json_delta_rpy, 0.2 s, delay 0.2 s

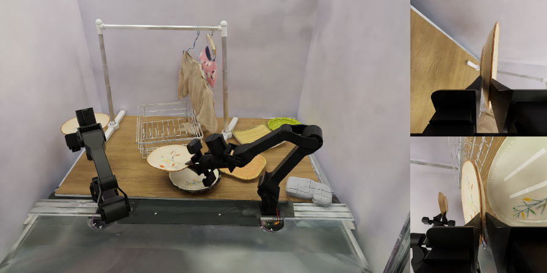R 126 7 119, 44 79 -44, -21 -38 -90, 5. L 188 401 221, 82 41 -40, 36 18 92, 6. Camera -813 -78 822, 85 2 -52, 2 -100 0

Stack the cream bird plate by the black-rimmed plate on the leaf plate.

{"right": {"position": {"x": 2.1, "y": -28.5, "z": -9.0}, "rotation": {"roll": -0.5, "pitch": 0.4, "yaw": -1.2}, "grip": 0.00}, "left": {"grip": 0.00}}
